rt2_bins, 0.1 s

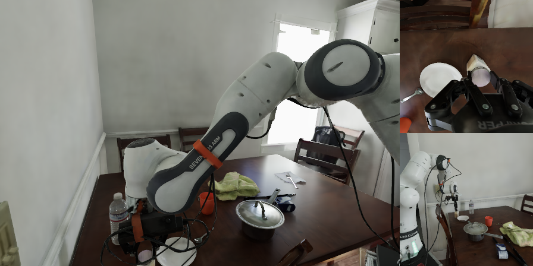R 590 283 106, 2 -1 -100, 53 85 0, 44. Camera 179 566 581, 61 -77 -22, -78 -62 3

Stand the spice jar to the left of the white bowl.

0 128 128 128 128 128 166 244
